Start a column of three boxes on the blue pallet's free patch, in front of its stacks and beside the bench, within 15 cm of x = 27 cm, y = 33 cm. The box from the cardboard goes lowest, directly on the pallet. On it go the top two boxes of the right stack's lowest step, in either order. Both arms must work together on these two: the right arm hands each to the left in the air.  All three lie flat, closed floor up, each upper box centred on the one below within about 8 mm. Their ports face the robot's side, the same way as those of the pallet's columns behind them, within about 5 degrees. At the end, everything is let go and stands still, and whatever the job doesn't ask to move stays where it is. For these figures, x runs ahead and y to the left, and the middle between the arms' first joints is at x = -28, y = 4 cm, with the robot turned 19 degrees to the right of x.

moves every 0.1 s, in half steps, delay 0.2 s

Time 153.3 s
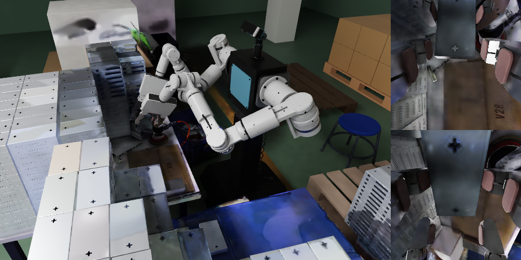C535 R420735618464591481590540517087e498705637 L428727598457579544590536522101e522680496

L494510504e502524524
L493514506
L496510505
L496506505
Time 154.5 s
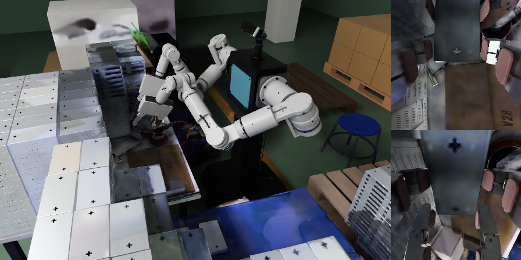C535 R420735619463591481590540517087e498705637 L425731602458579544591537520101e522682503

L498502506
L498504506
L498504506
L498502506
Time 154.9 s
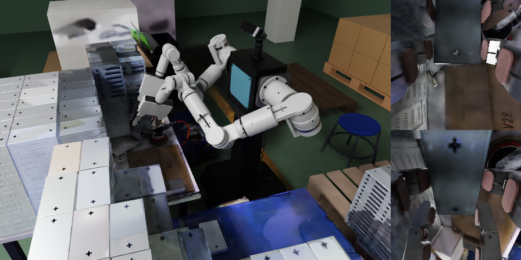C535 R420735619463591481590540517087e498705637 L424732603458579544591537520101e522682504

L499502504
L499502504
L498500506
L499502504
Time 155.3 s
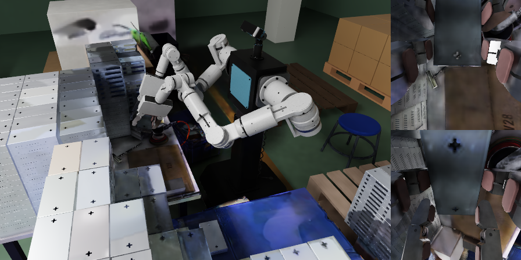C535 R420735619463591481590540518087e498705637 L423732604458579545591537520101e522682505

L499502504
L499502504
L499502504
L499502504
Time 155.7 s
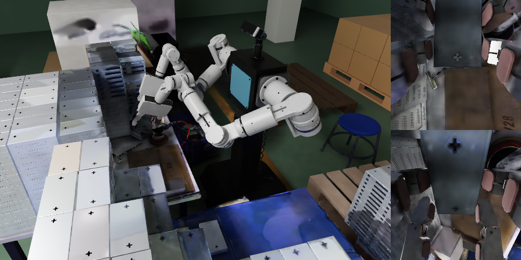C535 R420735619463591481590540518087e498705637 L423732605458579545591536520101e522682506

L499502504
L499502504
L499500504
hold
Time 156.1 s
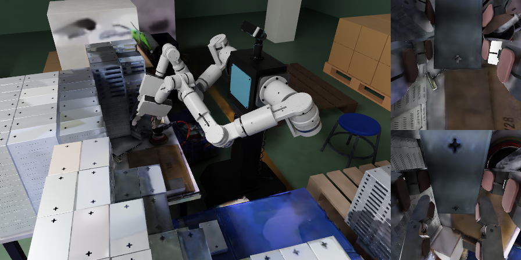C535 R420735619463591482590540518087e498705637 L423733606458579545591537520101e522682507

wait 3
L501502496
L502504490
L500502489
L500502494
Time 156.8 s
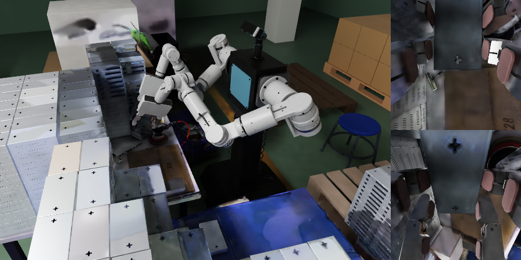C535 R420735619463591482590540518087e498705637 L423733606458579545591536520101e522682507

L500502494
L500504494
L500502496
L499502502
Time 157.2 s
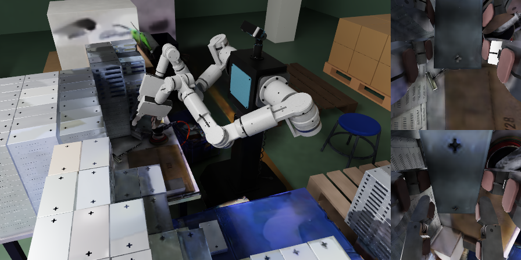C535 R420735619464591482590540517087e498705637 L423733605458579545591537520101e522682506

L499502504
L499502504
L498500506
L498500506
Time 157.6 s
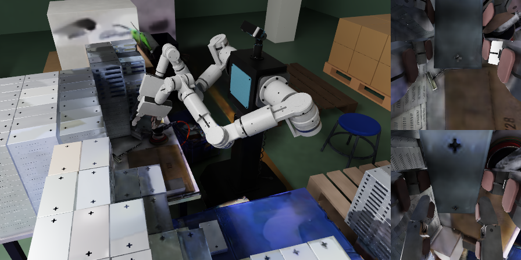C535 R420735619463591482590540518087e498705637 L423733605458579545591537520101e522683506

hold
L501502503
L500502504
L499500504
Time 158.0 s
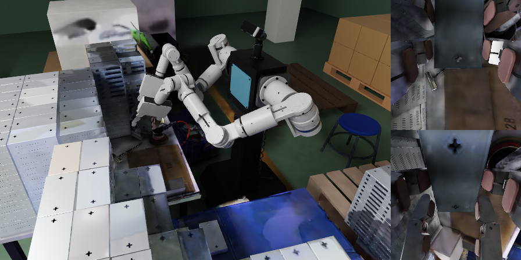C535 R420735619464591482590540518087e498705637 L422734605458579545591537520101e522682506

L499500504
L498500506
L498500506
L500500506
L500500504
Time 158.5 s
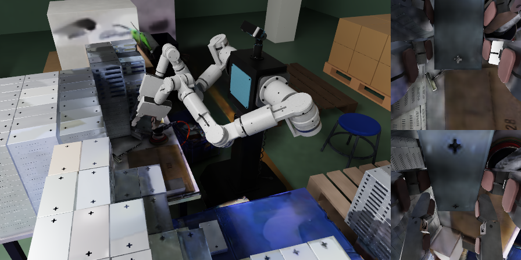C535 R420735619464591482590540518087e498705637 L422734606458579545591537520101e522682507

L499500504
L499500502
hold
hold
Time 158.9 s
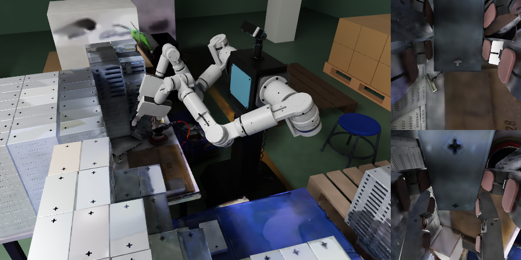C535 R420735619464591482590539518087e498705637 L422734607458579545591537520101e522682508

hold
L500500500506502502500
L500500500512504502500
L503504499514506503500
L503504499514506503500
L501504498508502501475
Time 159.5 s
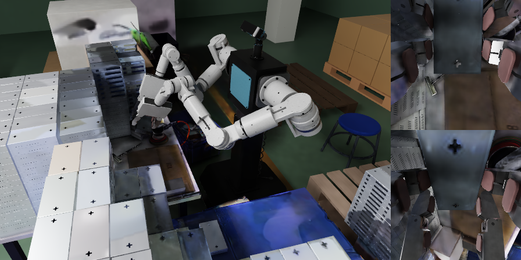C535 R420735619464591482590539518087e498705637 L422734608458576550591537520101e523685505

L499504497502500501475
L500500500500500500494
hold
hold
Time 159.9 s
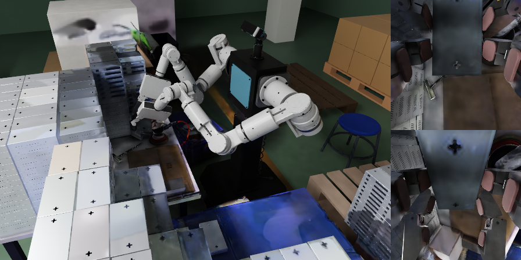C535 R420735618464591481590539518087e498705637 L422735608458573554591537520085e525690502

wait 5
R500500500500498500524
R500500500500498500524
R500498500500500500509
hold
hold
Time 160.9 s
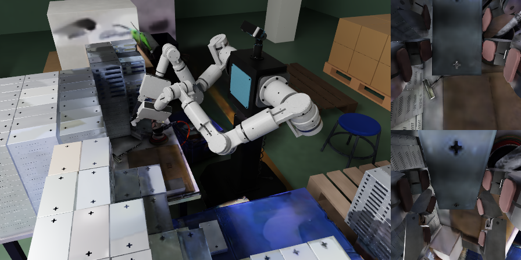C535 R420735618464591481590539518101e498705637 L422735608459573554591537519086e525690502

hold
R500496506498498499500
R500490513496496499500
R501486513492498497500
R503484514492498499500
R505478510492496499500
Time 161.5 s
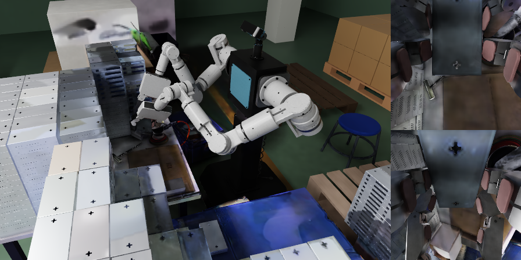C535 R420733619465591478590539519101e496704637 L422735608458573554591537520086e525690502

R508476507490496498500
R509470505490496498500e492470488
R512466502491496497500e493464485
R510478497494500498500
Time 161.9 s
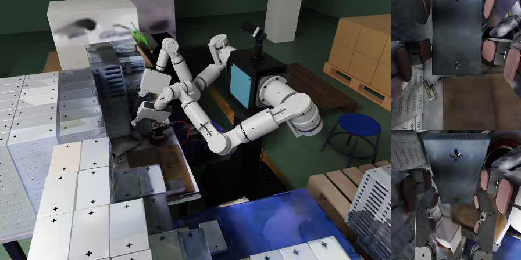C535 R422729622467590471590539518101e493701638 L422735608459573554591537520086e525690502

R501494498
hold
hold
hold
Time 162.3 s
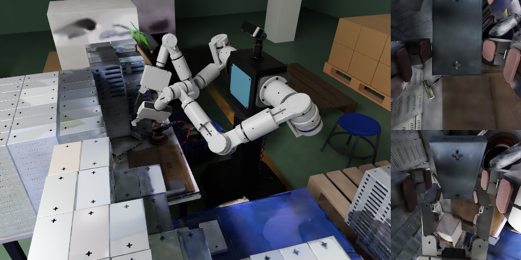C535 R423725622468589468590539518101e491697636 L423735608459573554591537520086e525690501

hold
L503504486501498496500e501502492
L514514445500494487500e503500474
L529522393500490477500e506498449
L547522351503488469500e513494424
L570508321505488463500e520490405
L594484304506488460500e528484395
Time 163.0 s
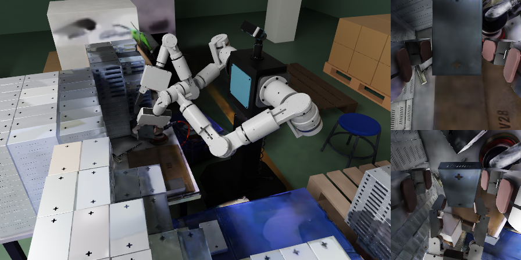C535 R423725622468589468590539518101e491697636 L428740592466578553594524524086e526690494

L613454303509490463500e537478388
L632424306514494469500e548476381
L647402311514500473500e558470383
L653390322513504483500e563464393
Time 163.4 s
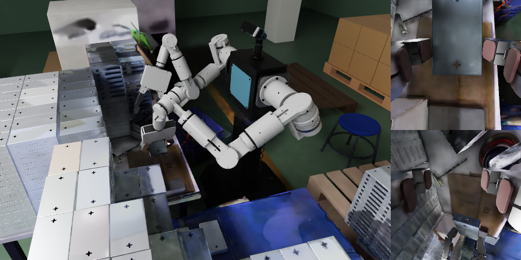C535 R423725622468589468590539518101e491697636 L451734551486582556595494531086e533686471

L657386334510508491500e569466400
L655396346508510496500e568464414
L640410369504510501500e565468428
L619432391500510504500e555472444
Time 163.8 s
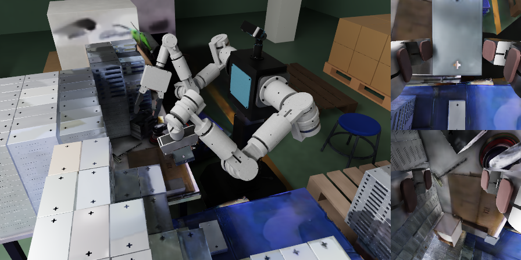C535 R423725622468589468590539518101e491697636 L487711514500577563595479525086e546679450

L587454419498508506500e542480460
L550474457e525488479
L520490482e510496491
L501498496
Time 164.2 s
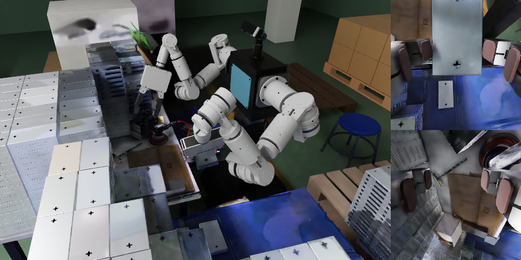C535 R423725622468589468590539518101e491697636 L510699494503577563597481518086e556674439

hold
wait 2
L496512499e502510501
L483544489499500504500e504534506
L470586478497498508500e511564510
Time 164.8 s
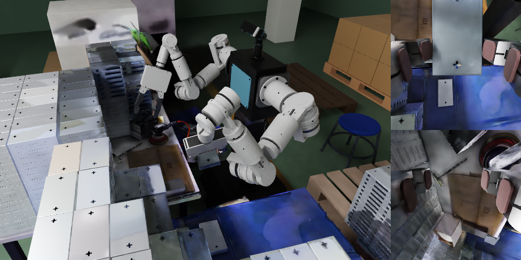C535 R423725622468589468590539518101e491697636 L511698493503577563597482518086e558675438

L468626467497496509500e522592517
L474660456494496511500e533614525
L486682446490496511500e546622532
L509698435485494507500e561624537
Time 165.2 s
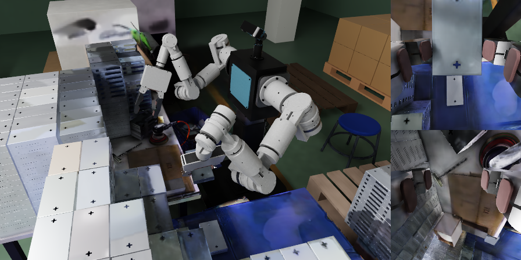C535 R423725622468589468590539518101e491697636 L504719486496579561597490520086e561688441

L533700429482494504500e572618542
L557688427480498501500e578606544
L574666432479500499500e578590544
L580636440482500498500e573572540
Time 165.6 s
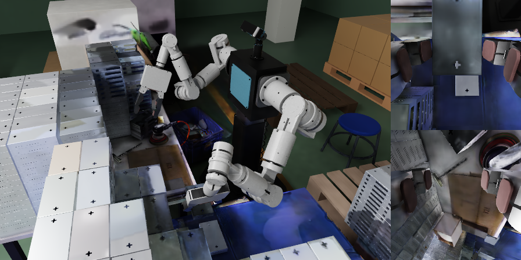C535 R423725622468589468590539518101e491697636 L507760471489586550597499523086e573713448

L573604452485500494500e558550532
L548560473491500495500e535528520
L520522492e514510507
L503504499
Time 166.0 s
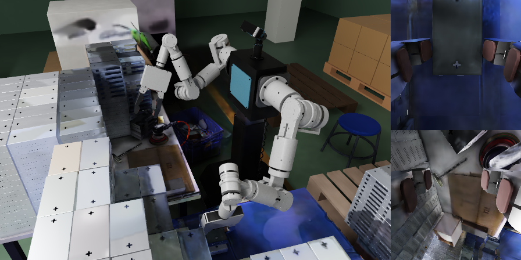C535 R423725622468589468590539518101e491697636 L522786459491592538597500523086e587727456

hold
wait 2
L499500497
L497502497
L497502497
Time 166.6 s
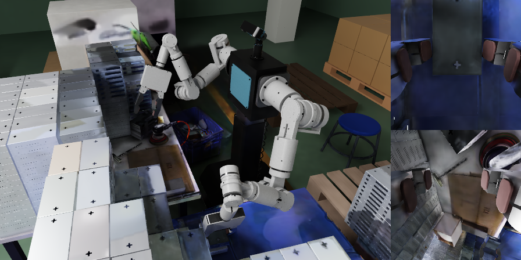C535 R423725622468589468590539518101e491697636 L523787458492592538597500523086e588728456

L497502497
L499502497
L499502497e492504510
L497502497e490504511
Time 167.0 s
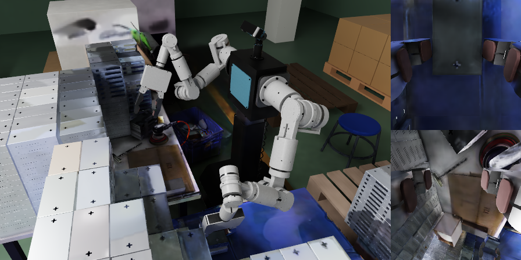C535 R423725622468589468590539518101e491697636 L522788458491592538597500523086e588728456

L494502498
L497502497
L497502497500498500500
L497502497
